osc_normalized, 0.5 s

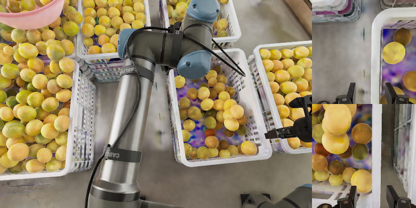R 324 -246 326, -1 14 -99, 8 -99 -14, 45. L 584 111 329, -1 14 -99, 8 -99 -14, 45. Camera 256 190 958, 29 -1 -96, -2 -100 1

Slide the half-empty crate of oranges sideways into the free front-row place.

[0.072, 0.016, -0.326, 0.014, 0.001, -0.016, -0.01, 0.087, -0.003, -0.320, 0.000, 0.000, 0.000, -0.01]
